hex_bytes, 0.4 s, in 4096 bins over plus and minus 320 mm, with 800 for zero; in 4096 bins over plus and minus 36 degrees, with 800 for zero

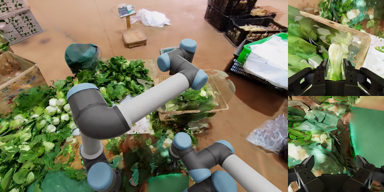R 160 863 228, 0 100 0, -17 0 -99, 85. L 198 607 569, 0 100 0, -94 0 -34, 30. Camera 987, -1 77 64, 100 1 0

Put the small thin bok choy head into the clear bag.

8008008008008008000008275F88287FB7FEA7DFFC
